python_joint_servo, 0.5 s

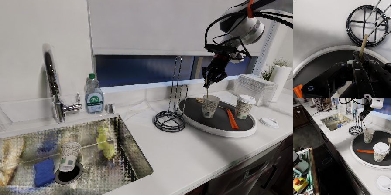R joints -8 26 -3 -86 28 97 53, 636 5 216, -15 48 -86, 95 32 2, 4. Camera 112 534 421, 85 -34 -40, -34 -94 7
arm.servo_j([-0.136, 0.461, -0.047, -1.495, 0.488, 1.690, 0.921])
arm.gripper.move(0.004)

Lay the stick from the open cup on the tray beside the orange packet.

arm.servo_j([-0.087, 0.298, -0.054, -1.558, 0.395, 1.692, 1.015])
arm.gripper.move(0.000)
